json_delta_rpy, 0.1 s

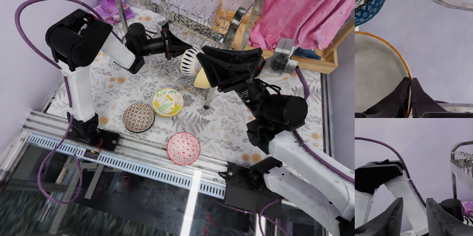R 170 -47 386, 30 76 58, 95 -28 -13, 24. L 377 33 179, 44 -90 3, 12 9 99, 3. Camera -135 -64 705, 39 11 -91, 26 -96 0

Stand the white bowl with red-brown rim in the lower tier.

{"right": {"grip": 0.26}, "left": {"position": {"x": 0.2, "y": 1.1, "z": -4.1}, "rotation": {"roll": 0.0, "pitch": 0.2, "yaw": -0.1}, "grip": 0.00}}
